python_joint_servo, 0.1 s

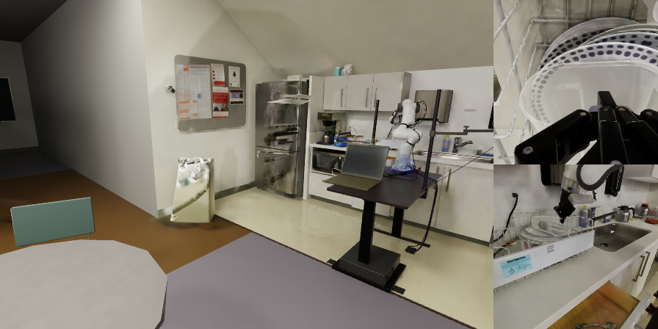R joints 18 26 4 -94 -13 140 28, 715 254 170, 35 1 -94, -1 100 1, 0. Camera -3007 -694 587, 71 67 -23, 69 -73 0
arm.servo_j([0.309, 0.458, 0.068, -1.649, -0.236, 2.442, 0.492])
arm.gripper.move(0.000)

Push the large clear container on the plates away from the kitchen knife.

arm.servo_j([0.335, 0.466, 0.045, -1.643, -0.264, 2.460, 0.534])
